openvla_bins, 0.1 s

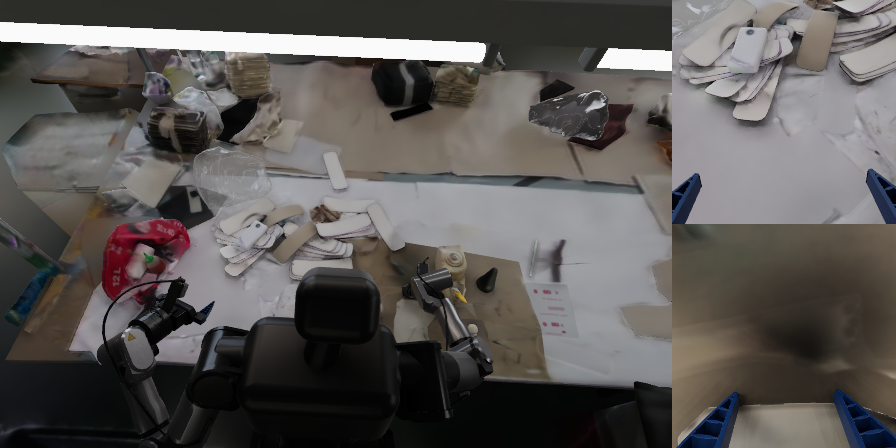R 309 291 1439, 2 35 94, 99 12 -7, 61. L -437 232 1170, 34 -30 89, 91 37 -22, 101. Camera 1362, 1 -56 -83

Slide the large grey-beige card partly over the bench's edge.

126 131 126 128 127 125 152 128 128 128 128 128 128 255
